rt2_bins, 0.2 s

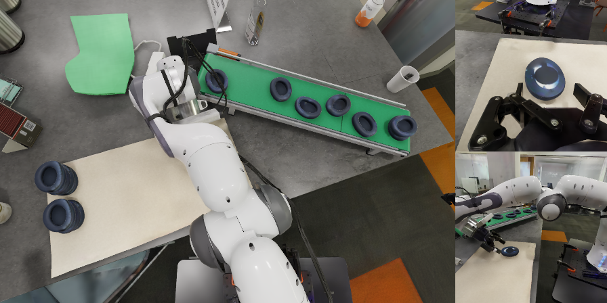R 509 206 39, -75 -32 -58, -40 92 1, 88. Camera 291 202 818, 32 -9 -94, -1 -100 9

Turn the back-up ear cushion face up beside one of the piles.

0 128 128 128 128 128 128 1
